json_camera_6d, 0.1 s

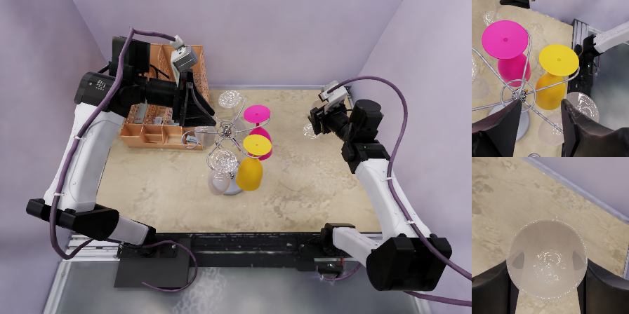R 267 -146 749, -34 -64 68, 86 -51 -5, 51. L -61 -103 557, 95 9 29, 15 68 -72, 40. Camera 856, 0 -48 -87
{"right": {"position": [0.267, -0.146, 0.749], "rotation": [-0.382, -0.569, -0.728, 0.858, -0.511, -0.051], "gripper": 0.051}, "left": {"position": [-0.061, -0.103, 0.557], "rotation": [0.263, -0.727, -0.634, 0.152, 0.680, -0.717], "gripper": 0.040}}

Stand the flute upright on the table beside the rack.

{"right": {"position": [0.283, -0.148, 0.784], "rotation": [-0.262, -0.691, -0.673, 0.904, -0.421, 0.080], "gripper": 0.038}, "left": {"position": [-0.068, -0.106, 0.570], "rotation": [0.322, -0.634, -0.703, 0.097, 0.761, -0.642], "gripper": 0.040}}
